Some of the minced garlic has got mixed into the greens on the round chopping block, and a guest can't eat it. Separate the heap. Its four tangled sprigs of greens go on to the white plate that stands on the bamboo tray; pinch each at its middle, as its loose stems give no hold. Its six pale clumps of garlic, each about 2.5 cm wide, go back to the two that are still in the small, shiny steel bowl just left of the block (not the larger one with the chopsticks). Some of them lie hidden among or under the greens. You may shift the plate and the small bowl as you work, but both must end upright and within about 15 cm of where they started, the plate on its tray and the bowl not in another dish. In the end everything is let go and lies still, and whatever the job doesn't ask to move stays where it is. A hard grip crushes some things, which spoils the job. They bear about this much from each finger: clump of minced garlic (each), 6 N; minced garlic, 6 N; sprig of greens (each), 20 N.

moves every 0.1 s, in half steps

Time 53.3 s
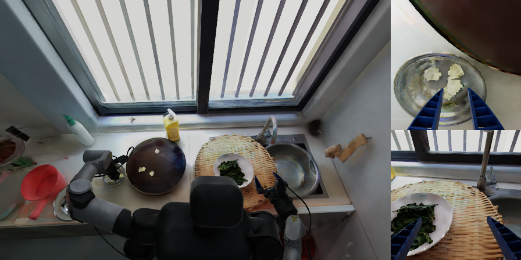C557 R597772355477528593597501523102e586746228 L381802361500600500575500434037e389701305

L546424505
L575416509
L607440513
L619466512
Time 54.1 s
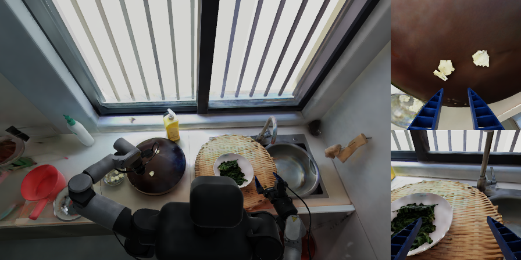C557 R597772355477528593597501523102e586746228 L423788364500600500576500435037e392697310

L598504506e525532543
L574502505e520524535
L534502502
L512500501
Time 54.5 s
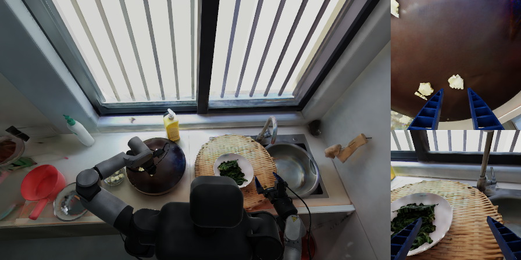C557 R597772355477528593597501523102e586746228 L435788365501600500575500434037e396701316

hold
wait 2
L500518498
L500538498
L502542496498500500495
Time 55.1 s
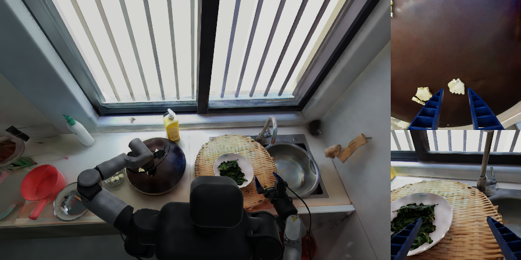C557 R597772355477528593597501523102e586746228 L435792365500600501575500433037e396702317

L500536496498500500495
L502520498500500500495
L500508498500500500495
L502500500500500500495
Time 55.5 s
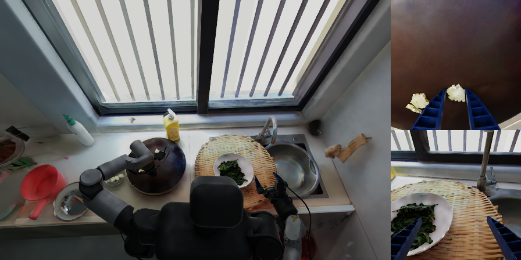C557 R597772355477528593597501523102e586746228 L435796365500600500575500434029e397704317

L502500498500500500495
L502500498500500500495
L502500498500500500495
L500500500500500500495
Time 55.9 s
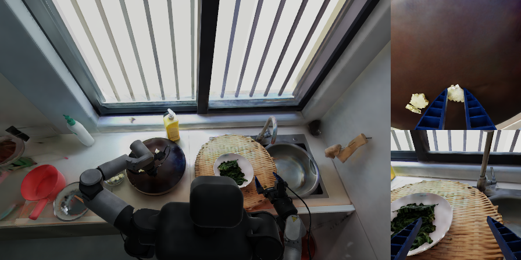C557 R597772355477528593597501523102e586746228 L435796364500600500575500434023e397704318

L500500500500500500495
L500500500500500500495
L500500500500500500495
L500500500500500500495
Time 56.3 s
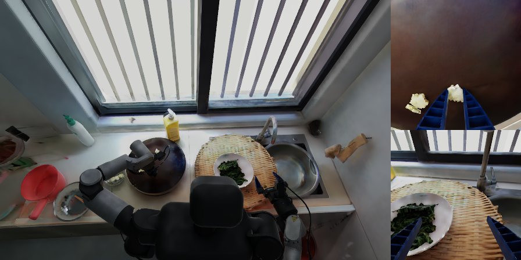C557 R597772355477528593597501523102e586746228 L435796364500600500575500433021e396704317

L488474501500500500495
L478448501500500500508
L431446508
L392460509
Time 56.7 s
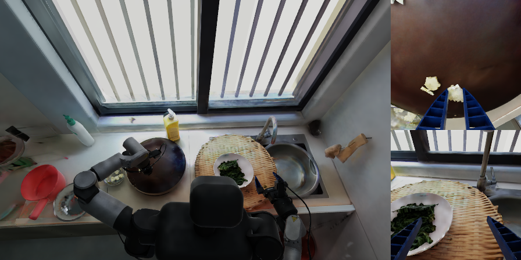C557 R597772355477528593597501523102e586746228 L426788365500600500573500432021e394699313

L364482510
L366496510
L364500508
L362500506
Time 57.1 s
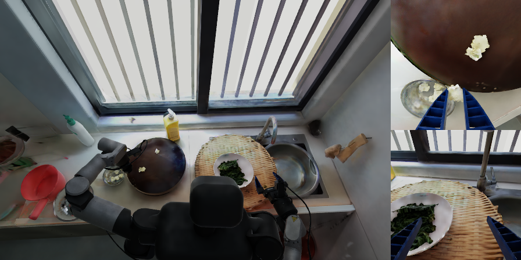C557 R597772355477528593597501523102e586746228 L402787366500600500573500432021e390696306

L364506506
L364512506
L403550505
L442584499
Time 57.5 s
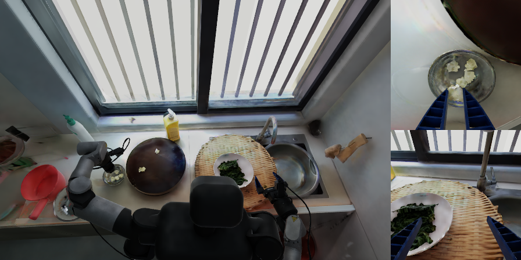C557 R597772355477528593597501523102e586746228 L376793368499600501574501433021e391701308

L480582498
L492560497
L500530500
L500510498
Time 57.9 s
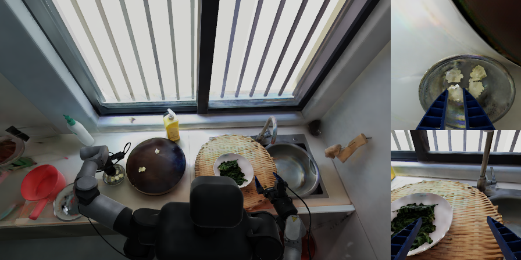C557 R597772355477528593597501523102e586746228 L374803368500600500575500433021e392707311

hold
hold
L498498500502500500517
L498496500502500500517
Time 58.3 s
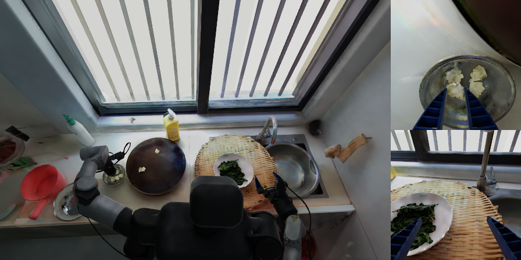C557 R597772355477528593597501523102e586746228 L374803368500600501574501433032e392707310

L508468503500508500510
L517442510500516500500
L549422532502528500500
L577418545500536500500
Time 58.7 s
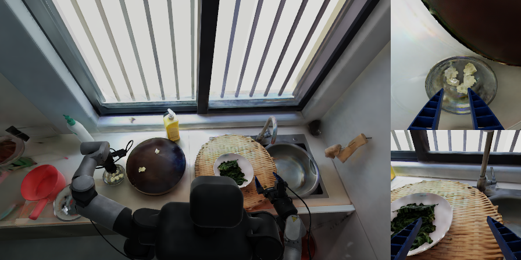C557 R597772355477528593597501523102e586746228 L380792370499600499564500423037e392702311

L608446561502538500500
L619476568502534500500
L627492565500534498500
L623494567500534498500
